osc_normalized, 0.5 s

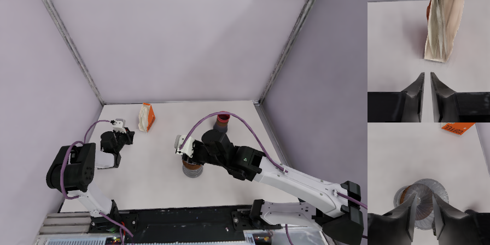R 204 -16 246, 47 72 -51, 87 -27 41, 25. L 431 295 84, 95 -22 -20, -21 -97 9, 10. Camera -118 1 808, 65 0 -76, -2 -100 -1

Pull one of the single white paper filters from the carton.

[0.329, 0.047, 0.304, 0.139, 0.007, 0.162, 0.40, 0.216, -0.059, -0.163, -0.085, 0.179, -0.172, 0.76]
